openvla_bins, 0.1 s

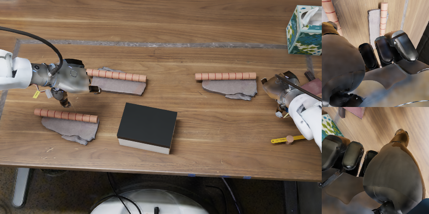R 356 -23 1166, 32 30 90, 21 90 -38, 75, tips -29 -126 242, -27 -212 243, -3 -143 149, 20 -139 146, 38 -145 136. L -238 -31 1108, -7 31 95, 87 -44 21, 74, tips -29 121 243, -30 208 243, -4 148 149, 15 150 144, 34 154 132. Camera 1114, 0 -44 -90

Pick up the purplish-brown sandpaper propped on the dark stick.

148 122 133 128 136 118 206 128 128 128 128 128 128 128 128 128 128 128 128 128 128 128 128 128 128 128 128 128 207 128 128 128 128 128 128 128 128 128 128 128 128 128 128 128
